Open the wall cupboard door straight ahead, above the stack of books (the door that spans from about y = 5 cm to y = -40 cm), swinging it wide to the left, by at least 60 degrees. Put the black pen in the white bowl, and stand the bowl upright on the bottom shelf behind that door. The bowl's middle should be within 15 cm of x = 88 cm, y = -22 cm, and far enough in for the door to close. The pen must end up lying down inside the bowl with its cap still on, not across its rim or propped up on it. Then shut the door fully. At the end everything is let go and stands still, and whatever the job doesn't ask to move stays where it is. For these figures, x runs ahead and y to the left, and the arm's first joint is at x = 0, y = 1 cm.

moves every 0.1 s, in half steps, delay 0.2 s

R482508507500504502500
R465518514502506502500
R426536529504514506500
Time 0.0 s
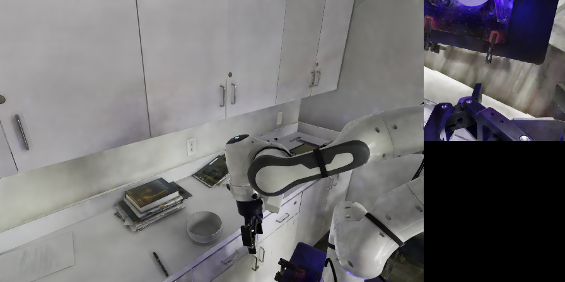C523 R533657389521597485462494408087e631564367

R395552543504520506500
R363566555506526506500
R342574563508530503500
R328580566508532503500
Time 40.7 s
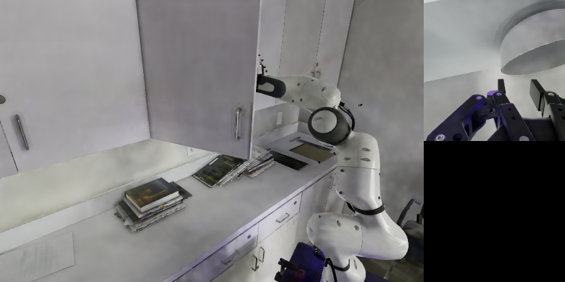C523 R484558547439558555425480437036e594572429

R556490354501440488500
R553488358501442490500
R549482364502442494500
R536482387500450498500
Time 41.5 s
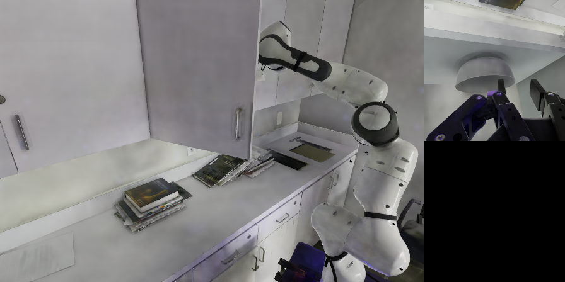C523 R501553515429566526456488411036e617566417

R492498472498488504500
R492496474498488504500
R494496476500490504500
R497496480498492504500
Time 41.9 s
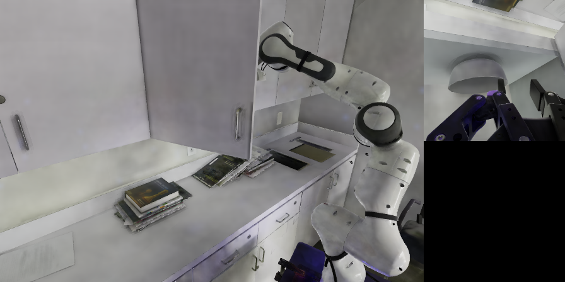C523 R502553513428565522460487409036e619567418

R499498488498494502500
R502500494
hold
hold
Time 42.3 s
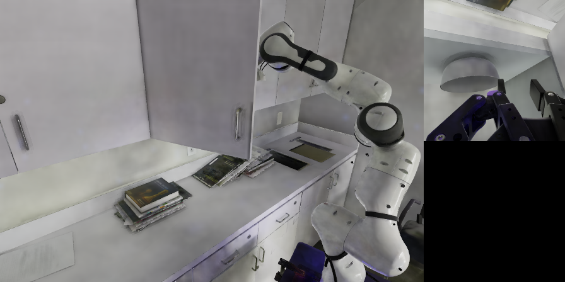C523 R501552510426564519464486408036e620567418

hold
hold
hold
R507498491502502500464
R519496481502504500464
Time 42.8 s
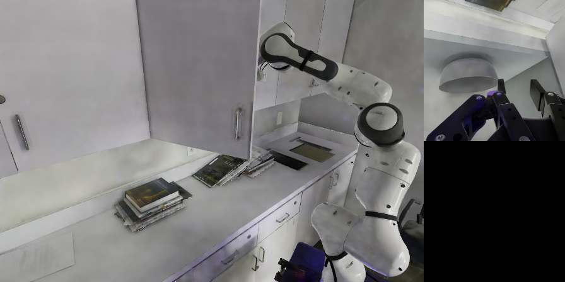C523 R501552510426564518465486407036e621567418

R545494453504508500467
R568494433504514500476
R594492405504520502486
R609492388506524502500
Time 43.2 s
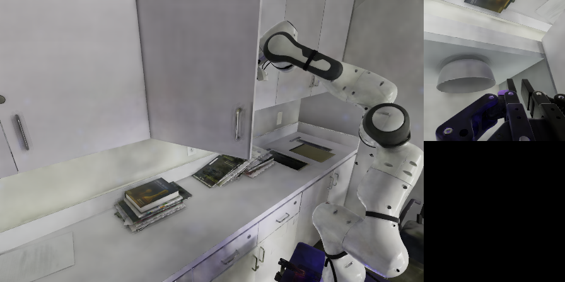C523 R504551505426565519465487407009e625567414

R616494374508526503500
R619498366508528505500
R615502360509530507500
R613506356509532507500
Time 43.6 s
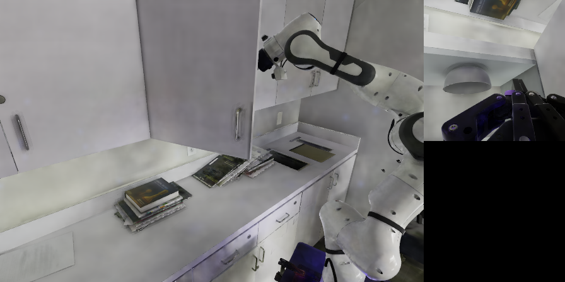C523 R519548489429565527457490410000e640569399

R602510353511534507500
R596512349510538505500
R580514344510546505500
R568514343510552505500
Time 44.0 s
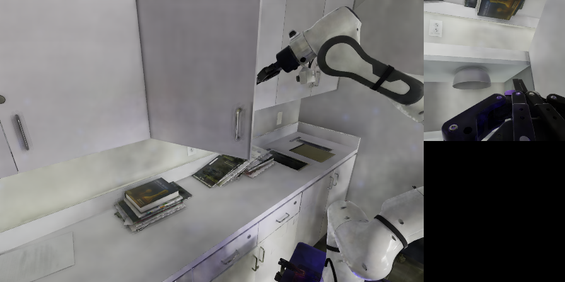C523 R535544466432561540446494416000e655577379

R532516346515560507500
R504516349519568509500
R461516368521578511500
R430512386523584510500
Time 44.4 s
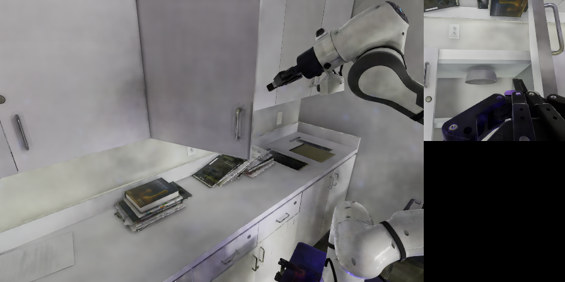C523 R542543438440556557430497429000e659587358

R395508457523582510500
R371500519521578509500
R373492581515562507500
R379480612511548507500
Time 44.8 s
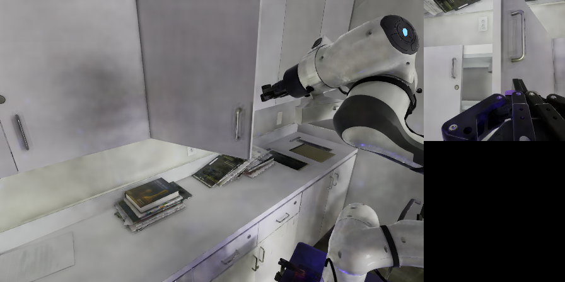C523 R531546417464545581409502458000e647590336

R421472612505530510500
R460472597503516510500
R486472561501508510500
R498474534503504508500
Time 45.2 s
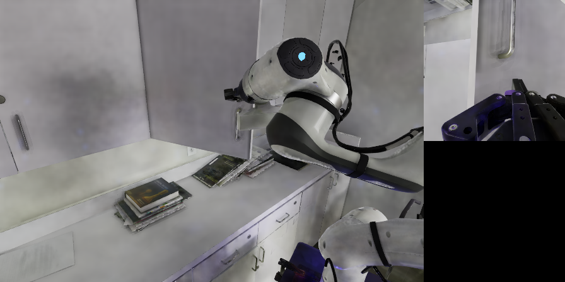C523 R516548431485540590402504482000e625581329

R501476518503502508500
R501480516503502508500
R501482516503502508500
R501484518503502508500
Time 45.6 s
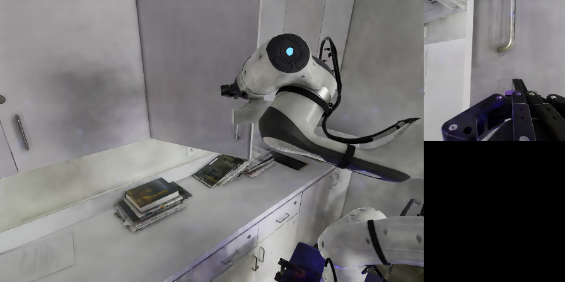C523 R515547433485540590402503482000e622579331

R499488516500502506500
R497492512
R495498508
R492498505
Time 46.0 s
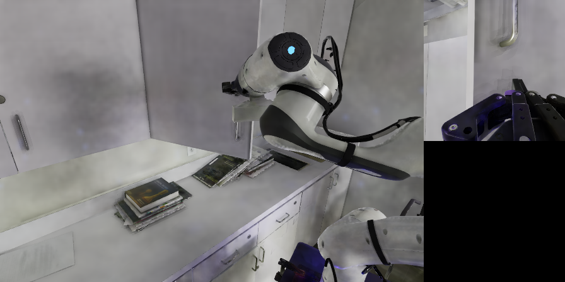C523 R516545434485539591401501484000e623578331

R494500500
hold
hold
hold
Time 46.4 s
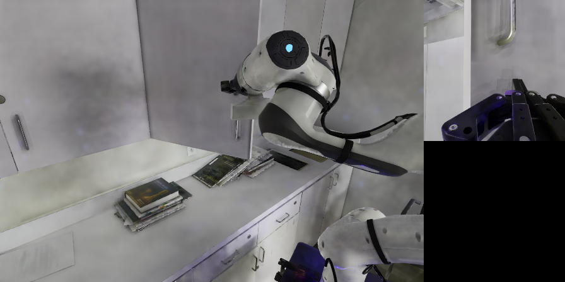C523 R515545435485539591401500484000e622577332

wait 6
R509502507
R513502517
R520502531
R527502544
R535502568502496498500
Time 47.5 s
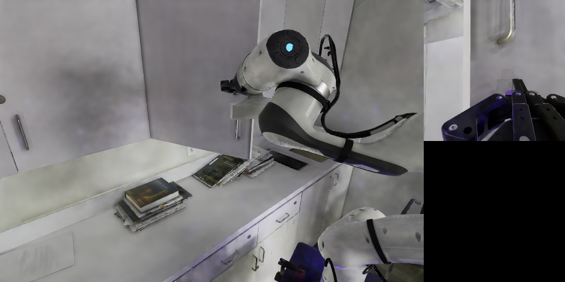C523 R516544435485539591401500484000e622577332

R538504586502494498500
R548506615502494496500
R553506637502494496500
R551508657500492496500
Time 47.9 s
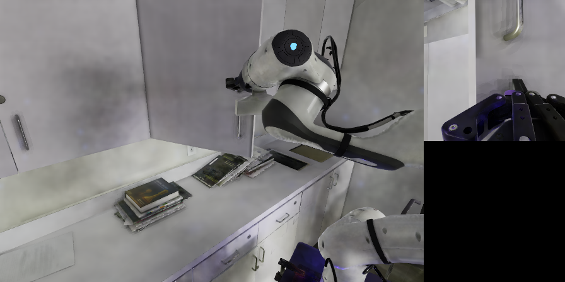C523 R520544444484539591401498484000e623576334

R545508667500492494500
R536506674500492494500
R526506675502494494500
R512504676502494496500
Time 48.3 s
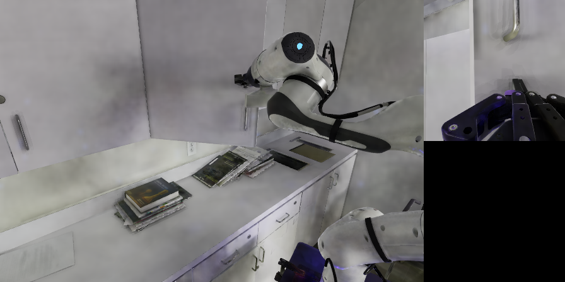C523 R527544465482539590402498481000e623572339

R502498676502494496500
R488494679502494496500
R478490682502494494500
R464488683502494494500
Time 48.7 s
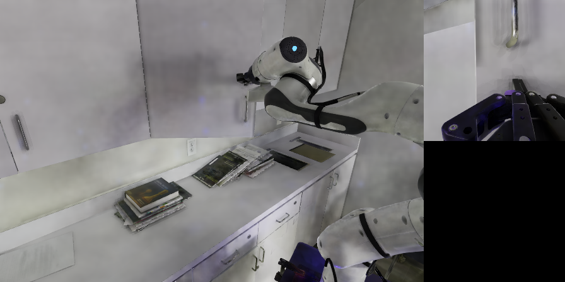C523 R530546489480539590402498479000e618565350

R454488684502494496500
R442486680502494496500
R434486679502494496500
R429486667502492498500
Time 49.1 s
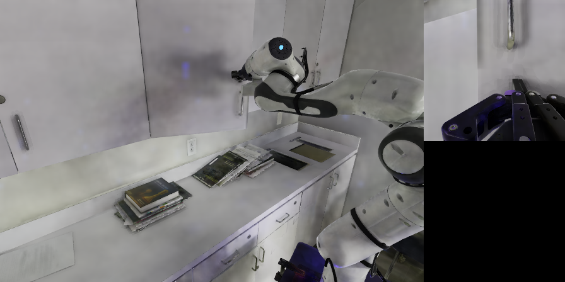C523 R526546512478540589403498477000e609559367

R426486655504492498500
R433484631502494500500
R439484610502494500500
R453482581
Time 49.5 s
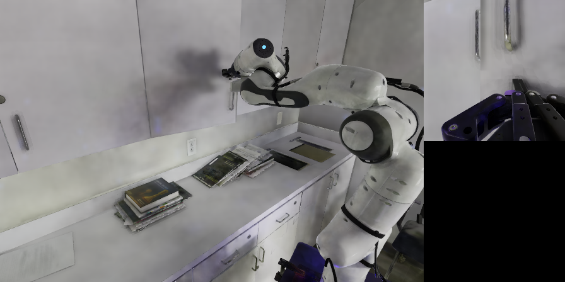C523 R516547534477540589403500475000e598557386

R466482560
R475482544
R478484534
R486486523
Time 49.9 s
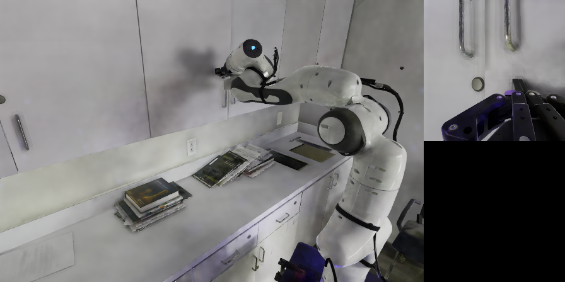C523 R510547545476539589403499474000e591559398

R491490515
R497494508
R498494506
R498496506
